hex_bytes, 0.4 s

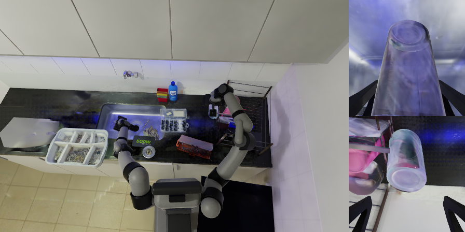R 231 1055 658, 16 95 25, -98 13 14, 88. L -476 1328 637, -55 81 21, -25 8 -97, 69. Camera 1282, -2 88 47, 100 2 0

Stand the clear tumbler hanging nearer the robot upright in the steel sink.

80080080080080080000088582E84180080080062F
